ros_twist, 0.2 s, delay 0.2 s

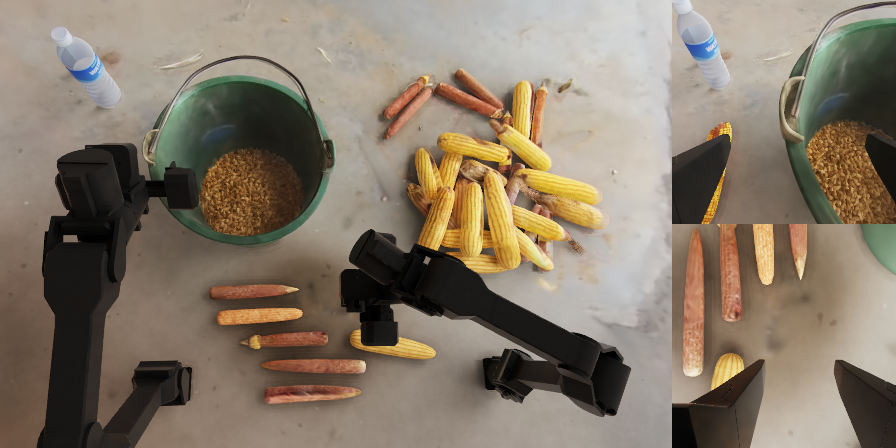R 166 -18 169, 3 34 -94, 100 -3 2, 44. L 355 341 285, 77 1 -64, 1 -100 0, 86. Camera 90 103 954, 25 -10 -96, -2 -100 10

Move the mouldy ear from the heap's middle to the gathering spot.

right_twist: {linear: {x: 0.016, y: -0.074, z: 0.052}, angular: {x: -0.01, y: 0.00, z: -0.03}}
right_gripper: {position: 0.046}
left_twist: {linear: {x: 0.000, y: 0.000, z: 0.000}, angular: {x: 0.00, y: 0.00, z: 0.00}}
left_gripper: {position: 0.086}
